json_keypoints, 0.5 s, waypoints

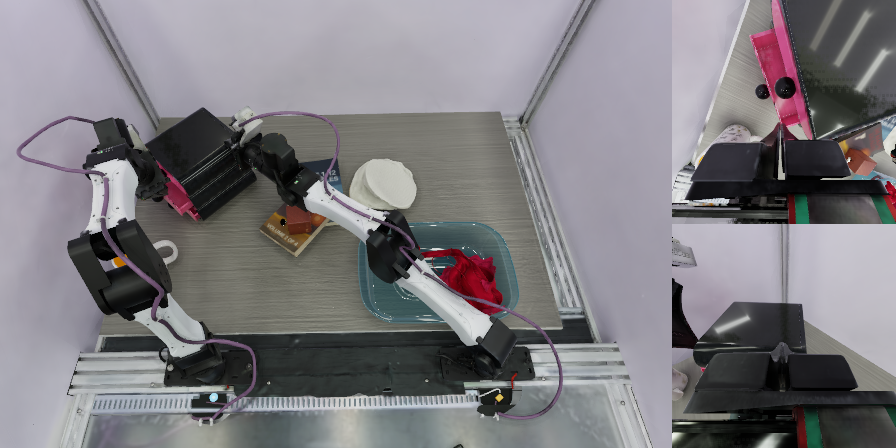R 499 283 201, 64 76 6, 77 -64 -1, 0. L 388 437 163, 53 12 -84, 47 -87 17, 0. Camera -182 17 951, 51 0 -86, -1 -100 -1
{"right": {"points": [422.2, 191.0, 193.8, 491.7, 289.1, 200.6, 507.0, 276.3, 200.5]}, "left": {"points": [324.1, 422.4, 263.7, 392.5, 428.5, 164.7, 383.1, 445.9, 161.3]}}

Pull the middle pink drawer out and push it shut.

{"right": {"points": [421.2, 189.8, 173.9, 490.8, 288.0, 170.8, 506.1, 275.2, 170.7]}, "left": {"points": [333.2, 421.8, 253.0, 399.9, 427.6, 153.0, 390.2, 444.8, 149.5]}}
